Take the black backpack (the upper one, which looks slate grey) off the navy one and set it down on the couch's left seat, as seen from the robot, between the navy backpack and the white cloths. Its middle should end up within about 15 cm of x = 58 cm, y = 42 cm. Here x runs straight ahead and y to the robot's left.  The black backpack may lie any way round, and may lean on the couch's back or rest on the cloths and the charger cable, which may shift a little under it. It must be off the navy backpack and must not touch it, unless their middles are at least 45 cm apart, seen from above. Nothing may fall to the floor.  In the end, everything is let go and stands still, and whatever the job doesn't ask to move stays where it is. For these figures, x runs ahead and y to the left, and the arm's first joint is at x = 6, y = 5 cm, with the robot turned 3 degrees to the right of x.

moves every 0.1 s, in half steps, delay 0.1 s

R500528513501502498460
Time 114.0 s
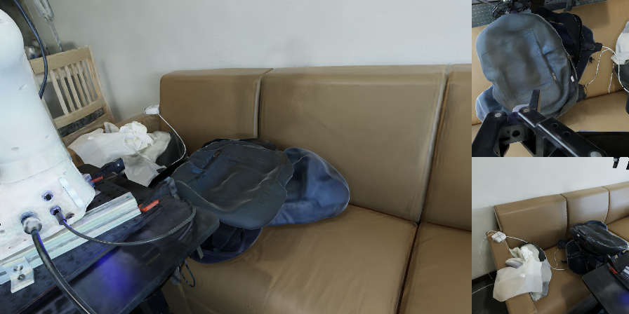C527 R457492450479598494433490574089e389413367

R501554527503502499460
R500556529503502499460
R497570536503504499464
R496578542505506498474
R495586548505508498484
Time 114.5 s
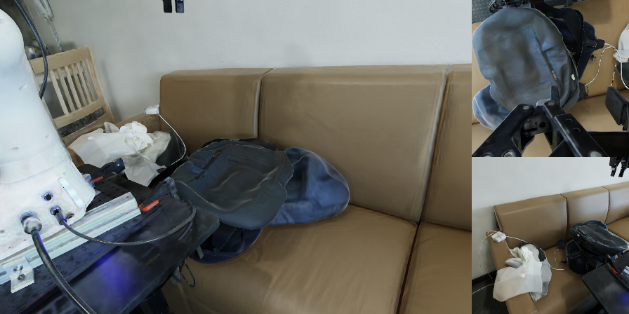C527 R458500453480598495433490574049e391413370

R493566539505508498494
R493568539505508498500
R494570541506510496500
R493580545506510496500
R492564536505508498500
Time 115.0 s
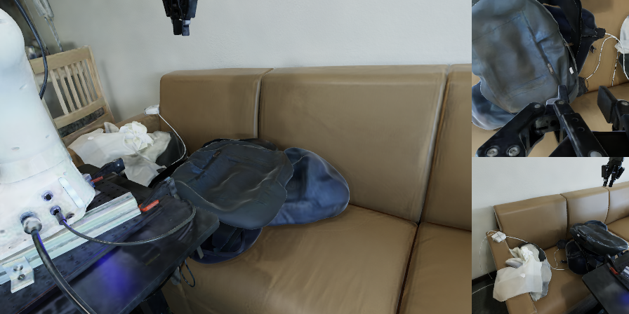C527 R458514460482598498435490575038e394413375

R492570536505508498500
R495572540508510497500
R493582543508512497500
R493566534505510498500
R492570536505510498500
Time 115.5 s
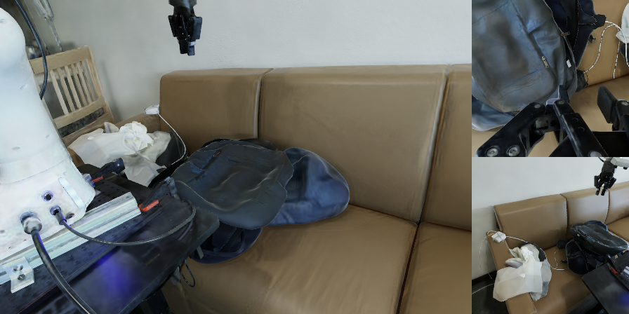C527 R458528466484599501437489577038e397414380

R493572539506510496500
R493582543508510497500
R493566534505510498500
R493572534505510498500
R495574535506510496500
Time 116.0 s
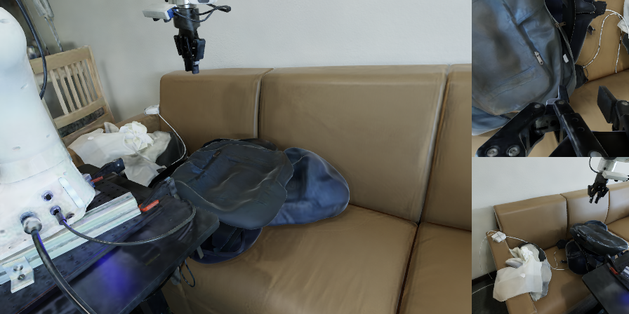C527 R457541471486599504440488579038e402416388

R493584539508510497500
R492568532505508498500
R492572532505510498500
R496576533506510496500
R496584538506510496500
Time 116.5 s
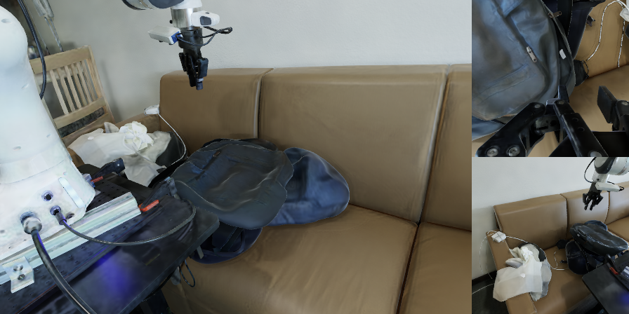C527 R457555476488599508443487581038e407419396

R493568530505508498500
R493574530505508498500
R496576533505508498500
R497586536506508496500
R497568531503506497500
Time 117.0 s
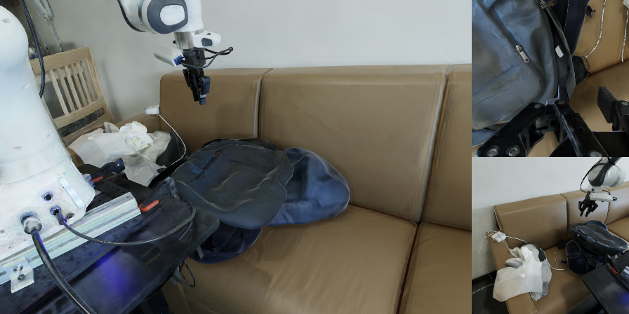C527 R456568480490599511446485583038e412424405

R498574532503506499500
R499578535503506499500
R500584538504506500500
R500572533
R499568530
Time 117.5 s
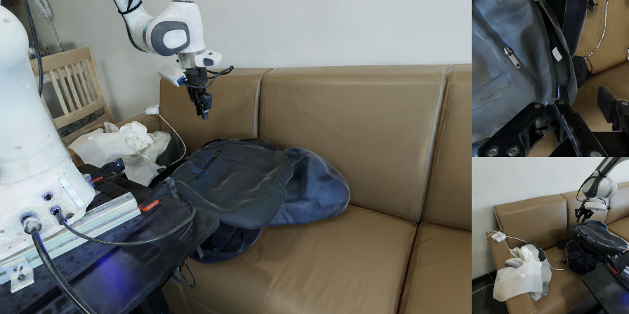C527 R455582484491599512448485584038e417431414

R503558528
R504550524
R503542521
R504536520
R503528517
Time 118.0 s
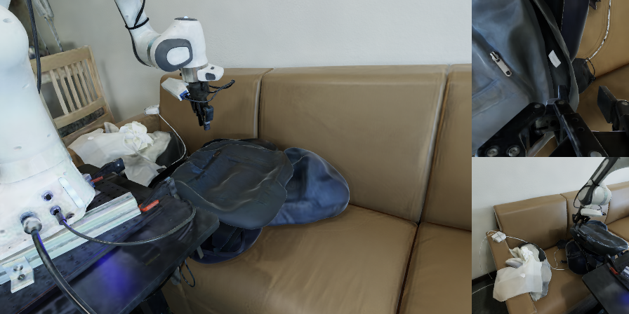C527 R454593486491599512449485585038e421438420

R504524515
R504522515
R504520515
R504520515
R503516512
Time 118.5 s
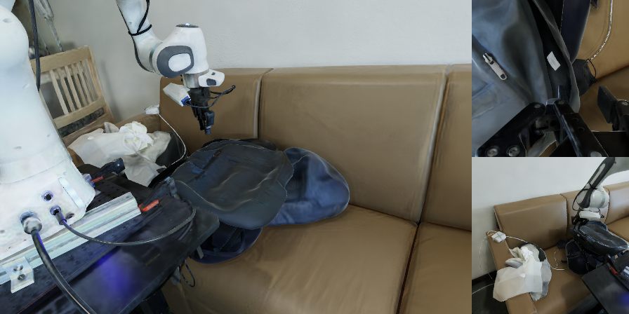C527 R454597487491599512449485585038e422441423

R504510511
R505506509
R505502509
R505500509
R504500506
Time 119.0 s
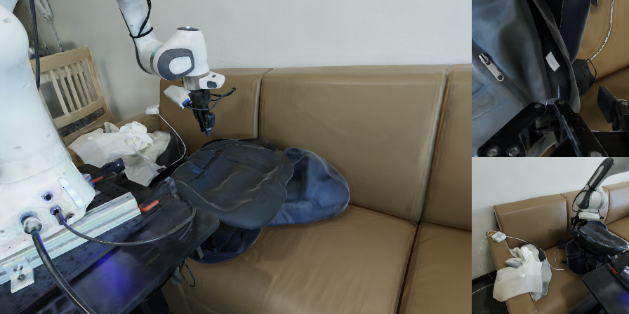C527 R454598488491599512449485585038e423442424

R503500503
hold
hold
hold
hold
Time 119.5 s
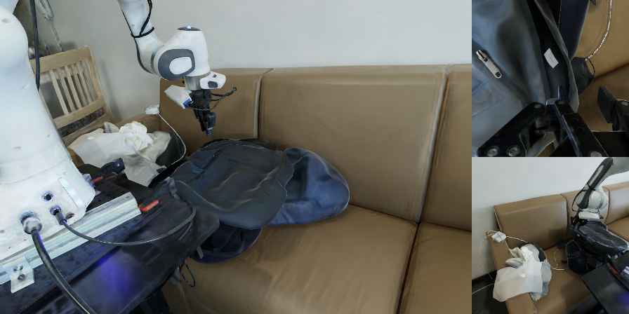C527 R454598488491599513449484584038e424443424

hold
R500516504501498498500
R503534508501496498500
R499552511
R499560511
R499558511
R500546509
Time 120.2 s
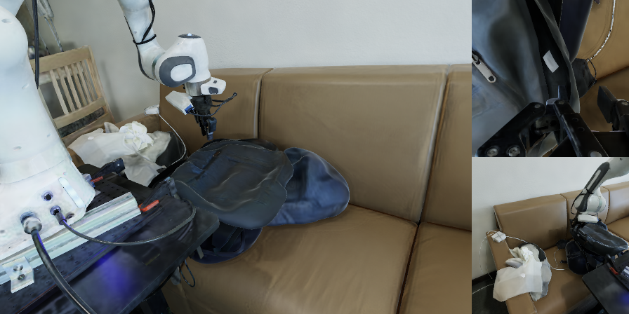C527 R454604489492599514447484583038e425447427

R502536510
R503528508
R501524507
R502522505
R500520504
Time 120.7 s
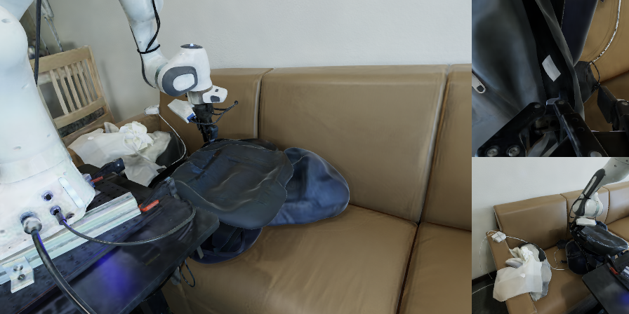C527 R453611490492599514447484583038e428452430

R500520504
R500518504
R500512504
R501508503
hold
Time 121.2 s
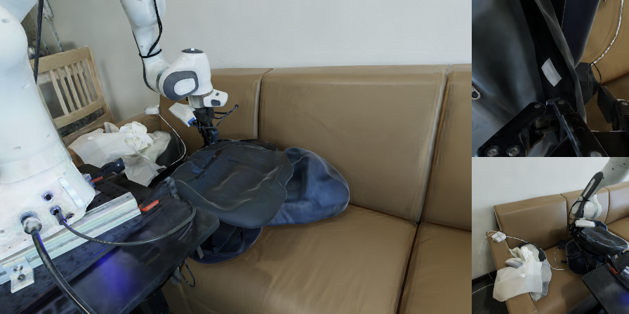C527 R453614491492599514447484583038e428455431

hold
hold
hold
R500500500498498499462
R500500500498500499462
R500500500498500499466
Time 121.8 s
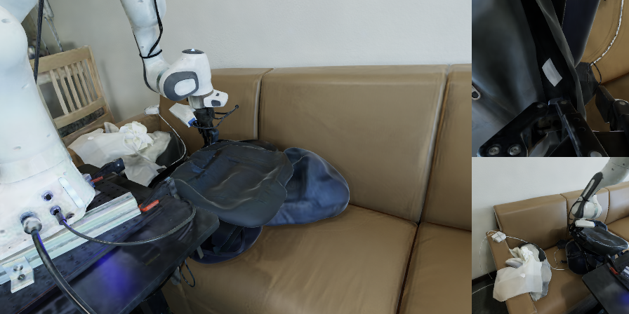C527 R453614491492599514447484583029e429455431

R500498500500500500476
R499496502500500500480
R500496500500500500481
R500496500500500500481
R500496500
R500496500
R500496500
R500496500
R504478506
R508460512
R510420522
R509382528
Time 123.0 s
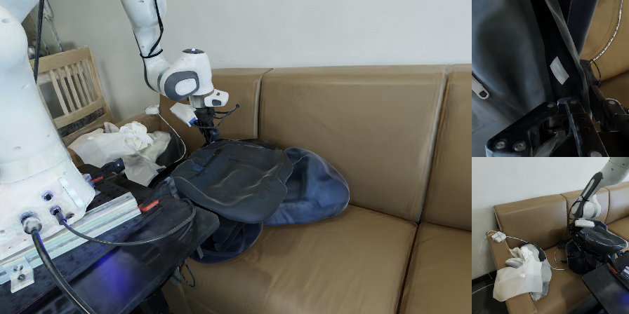C527 R454613493492599515447483583018e428454431

R502354529
R493338525
R478338523493500501490
R465346519493502501490
R469392501493502501490
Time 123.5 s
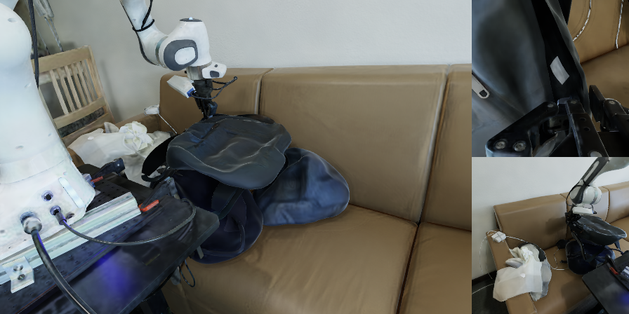C527 R455590503492598516446482582018e421443426

R478436486493502501490
R489474471492502498490
R498496466492502498490
R501500470492502498490
R499496478494502499490
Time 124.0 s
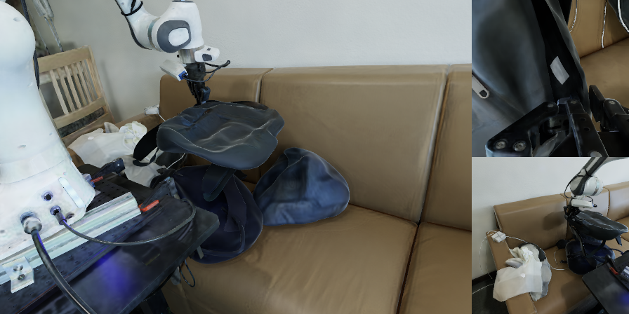C527 R452580504491598516446482583018e415436422

R499492484
R495490491
R496490494
R497492497
hold
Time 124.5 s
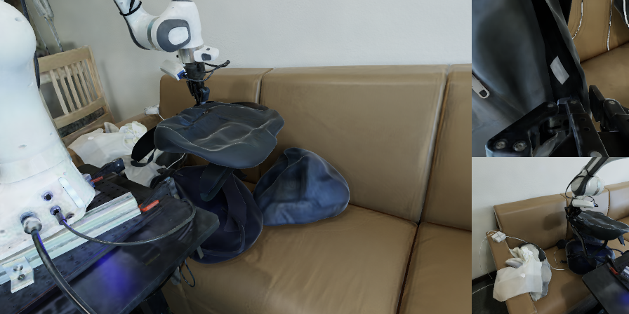C527 R452579502492599513447484583018e414435421

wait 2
R501504503
R501504503
R501504503
R501504503
R501504503
R501504503
R501504503
R486480516
R471456529
R448424551505502504490
R431398565511504509490
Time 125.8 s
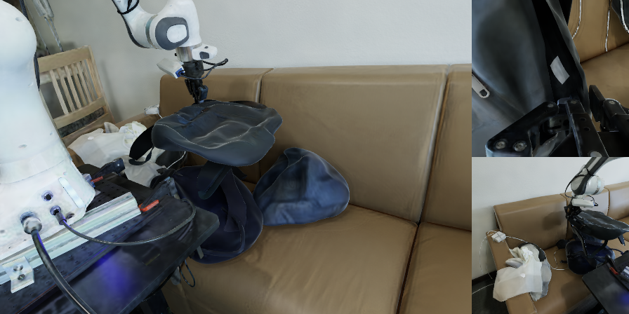C527 R450577503492599513447485583018e413434420

R418386574519508515490
R408386577525510522490
R401394576529514529490
R399404577532514532490
R409420568531512529490
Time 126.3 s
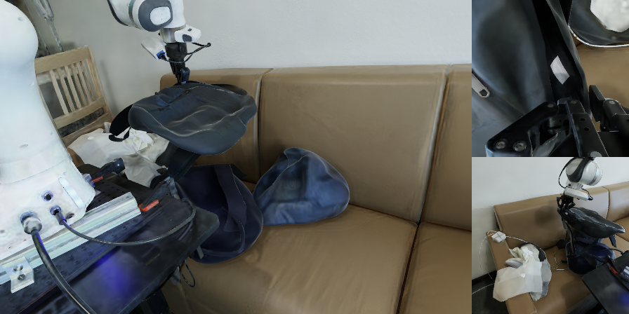C527 R434559518483595526453470583018e408428415

R422432561530510527490
R434440558529510524490
R440446558529510522490
R441448561530512520490
R441450566530512520490
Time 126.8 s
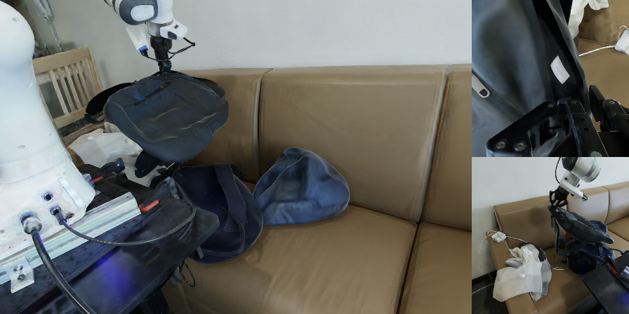C527 R417549528470586541465450579018e406426412

R439454567531514519490
R438456568530514520490
R440462569530514520490
R439472571528514520490
R441482576527516519490
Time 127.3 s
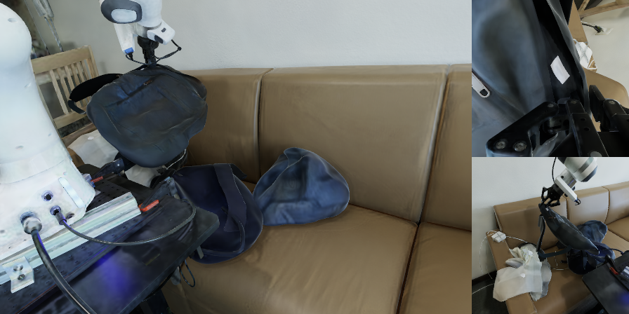C527 R402541538461573556477433571018e405426412

R441490576525516518490
R441506576523516517490
R442520574521516516490
R443530571519516515490
R455554561513514510490
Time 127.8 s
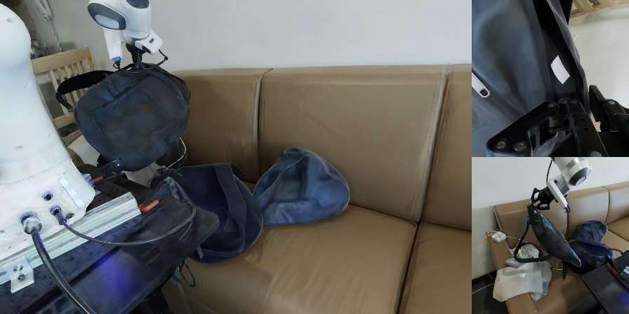C527 R387539548456560567488422561018e406430418

R465574552507512508490
R472588542503512503490
R488598530501510503490
R502604519500510500490
R513606510498510499490
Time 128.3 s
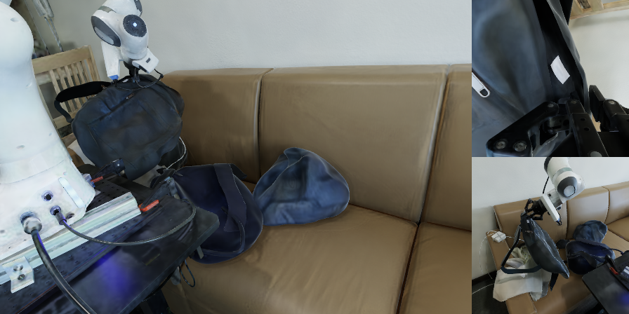C527 R379552553455554571492418557018e409439427

R523602504500510500490
R527600499499508502490
R528594497499508502490
R522570499499508502490
R520560500499508502490
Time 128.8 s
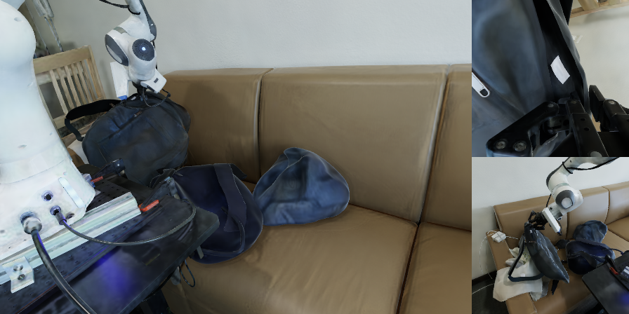C527 R382570550456555571492419557018e411447434

R517550501499508502490
R515546500499508502490
R513540501499508502490
R513536501499508502490
R510532502499508502490
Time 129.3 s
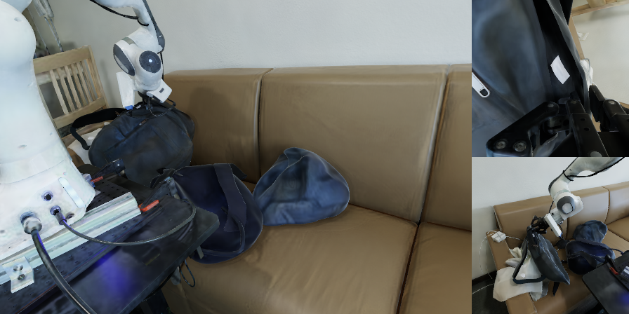C527 R385578549456554571492418557018e413452436

R509530504499508502490
R509528504499508502490
R510528502499508502490
R508530502499508502490
R508530502497508501490
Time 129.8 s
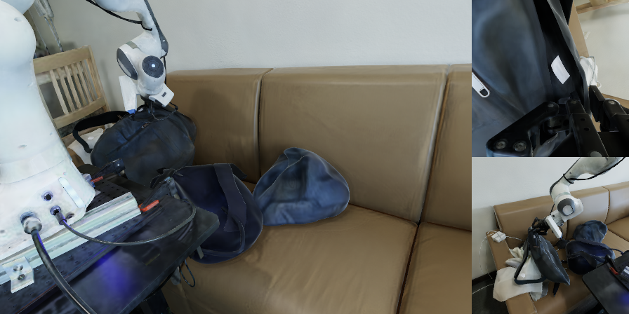C527 R386581548456554572493418557018e414454437

R506528501497508501490
R505524502497508501490
R503520503498506499490
R503520503498506499490
R503520503498506499490
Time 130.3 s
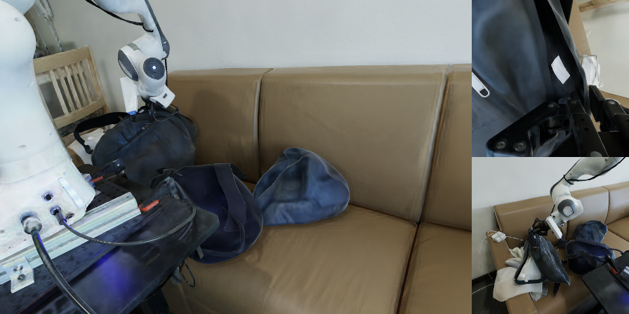C527 R387582548456554572493418557018e414455438

R503520503499506502490
R503518503499506502490
R499516502
R497512501
R494508499
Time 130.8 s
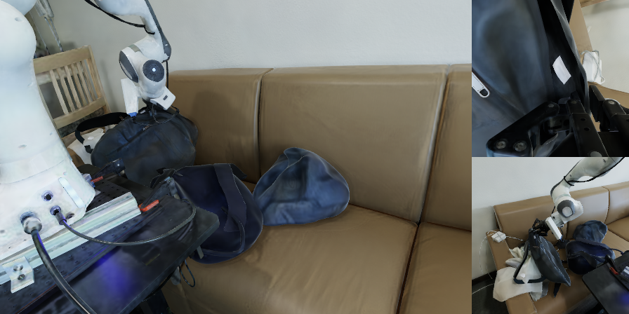C527 R388584549458554573495418557018e415456438

R494506499
R495504498
R495502498
R495502496
R495502496
R495502496
R495502496
R495502496
R495502496
R495502496
R495500496
R495500496
R497500497
R497500497
R497500497
R497500497
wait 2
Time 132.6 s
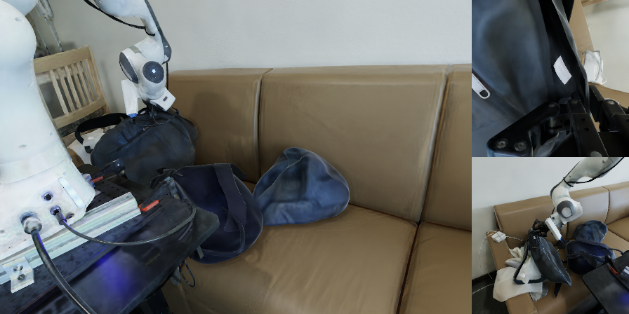C527 R387585549458554573495418557017e414457439

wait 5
R499496502
R501496503
R501496503
R501496503500500500514
R501494503500500500512
R503494503500500500512
R507494503
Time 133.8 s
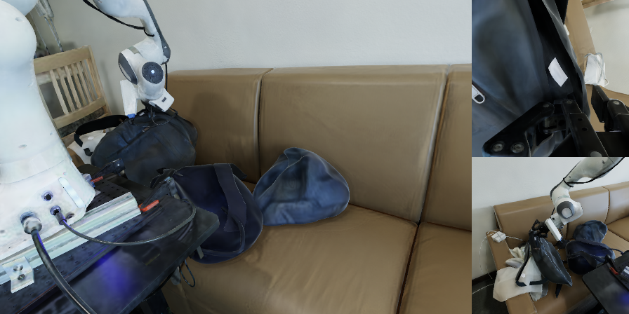C527 R386585548457554572496419558027e414457439

R514494504
R514494504
R514494504
R514496504
R514496504
R514494504
R512494503
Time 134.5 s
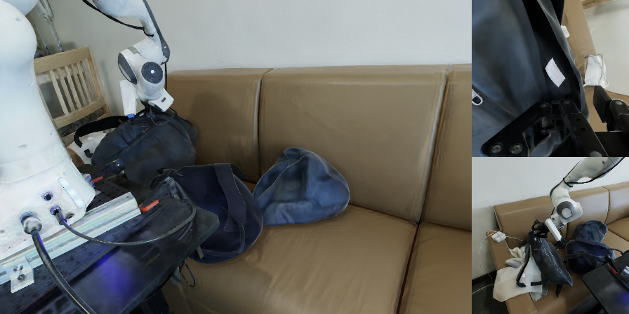C527 R386586548457554572496419558029e414456439

R509494504
R505496504
R501496503
hold
hold
